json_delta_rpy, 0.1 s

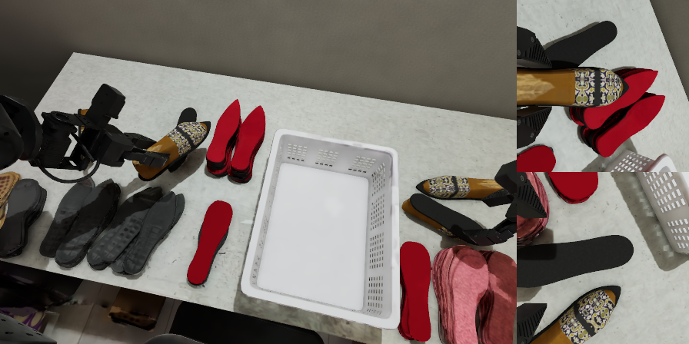R 507 -472 115, 15 16 -98, 90 -43 6, 99. L 439 331 187, 46 -24 -85, -46 -89 1, 48. Camera 164 -8 801, 42 12 -90, 27 -96 0

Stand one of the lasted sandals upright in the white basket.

{"right": {"position": {"x": 2.0, "y": 0.8, "z": -4.2}, "rotation": {"roll": -1.4, "pitch": 1.4, "yaw": 1.7}, "grip": 0.91}, "left": {"position": {"x": -9.1, "y": -27.0, "z": 7.4}, "rotation": {"roll": -0.2, "pitch": 0.0, "yaw": -3.9}, "grip": 0.04}}
